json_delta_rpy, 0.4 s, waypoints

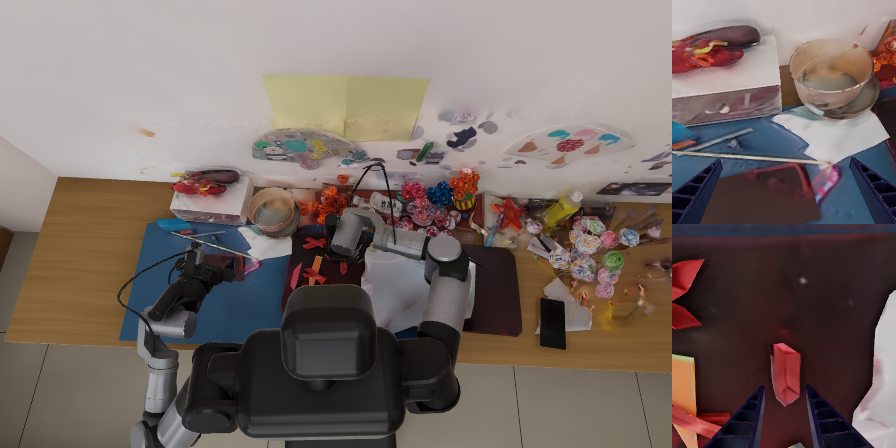R 348 -60 30, 1 5 -100, -12 -99 -6, 34. L 349 325 180, 80 -20 -56, -25 -97 -1, 103. Camera 7 -46 1308, 35 1 -94, -3 -100 -2

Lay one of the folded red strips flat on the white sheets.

{"right": {"position": {"x": -0.1, "y": 0.0, "z": -16.0}}}
